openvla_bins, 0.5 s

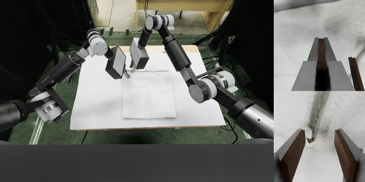R -28 -133 769, -29 50 82, 27 86 -43, 29. L -52 -85 753, 42 46 78, 12 -88 46, 0. Base. Head 0 60. Camera 650, 1 -50 -87

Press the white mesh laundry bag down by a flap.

125 126 131 126 131 138 99 129 128 130 127 124 125 0 128 128 128 128 128
